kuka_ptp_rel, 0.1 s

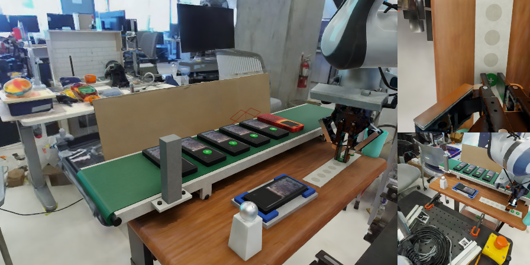R joints -2 33 -17 -126 21 155 49, 501 -197 15, -1 0 -100, 100 9 -1, 16. Camera 251 422 295, 75 -55 -37, -59 -81 2

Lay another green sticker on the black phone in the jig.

PTP_REL {A1 1.96, A2 -2.39, A3 -1.12, A4 -1.56, A5 -0.48, A6 -0.51, A7 1.32}
GRIP(5.5)
